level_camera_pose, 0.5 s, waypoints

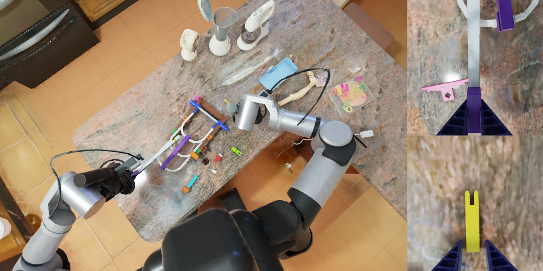R 223 947 271, 29 91 30, 72 0 -69, 25. L -272 829 -11, 22 96 19, 66 0 -75, 14. Camera 960, 0 99 17, 100 0 0
R556737318529591530572500431025 L432707247522596519566500425014

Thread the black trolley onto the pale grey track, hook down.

R552729314529591531572500431027 L432707248522596519566499425000
